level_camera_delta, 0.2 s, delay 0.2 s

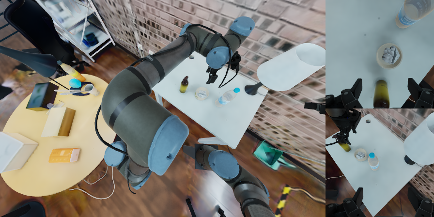R 514 328 124, -9 87 49, 99 0 17, 87. L 274 555 402, 0 100 0, -12 0 -99, 87. Camera 761, -4 95 32, 100 5 0

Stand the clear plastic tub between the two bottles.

done
